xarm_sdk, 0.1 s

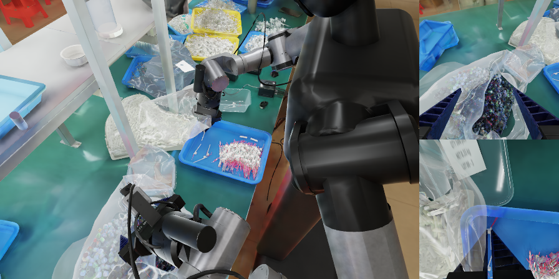R 377 -175 16, 12 2 -99, -98 -13 -12, 8. L 337 329 234, 77 -20 -61, -27 -96 -2, 103. Camera 99 483 819, 23 -59 -77, -93 -36 0
right.set_servo_cartesian([377.5, -175.1, 15.8, -173.1, 0.1, -82.7])
right.set_gripper_position(66)
left.set_servo_cartesian([337.5, 329.0, 234.5, -177.7, -52.5, -17.4])
left.set_gripper_position(850)

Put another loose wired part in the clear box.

right.set_servo_cartesian([375.7, -177.1, 27.2, -173.2, 0.2, -82.6])
right.set_gripper_position(0)
